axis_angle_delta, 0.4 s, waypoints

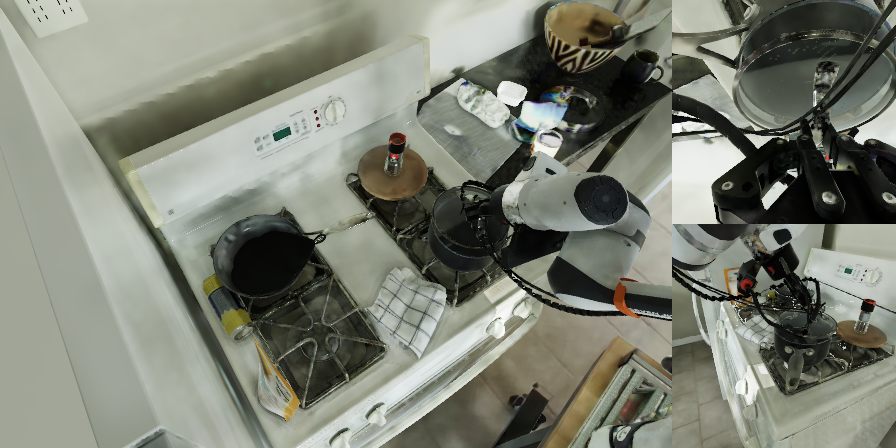R 538 -93 182, 52 -25 -82, 43 90 0, 16. Camera 360 491 950, 39 -38 -84, -70 -71 0

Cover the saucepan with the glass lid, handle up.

position: -0.9 0.4 0.5; rotation: -0.06 -0.70 0.71 2.9; gripper: 0.0
